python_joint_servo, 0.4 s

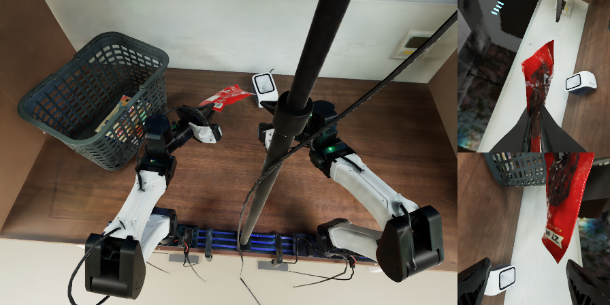R joints 24 65 42 7 -28 -85, 311 -25 276, 59 77 -24, 30 7 95, 70. L joints -4 48 27 22 35 66, 298 127 308, 78 -63 2, -24 -32 -91, 9. Camera -191 47 913, 50 3 -87, 7 -100 1
right.servo_j([0.413, 1.139, 0.733, 0.128, -0.489, -1.483])
right.gripper.move(0.070)
left.servo_j([-0.078, 0.836, 0.476, 0.390, 0.605, 1.153])
left.gripper.move(0.009)

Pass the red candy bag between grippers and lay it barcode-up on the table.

right.servo_j([0.519, 1.341, 0.853, 0.239, -0.430, -1.531])
left.servo_j([-0.181, 0.896, 0.388, 0.511, 0.427, 1.377])
left.gripper.move(0.000)
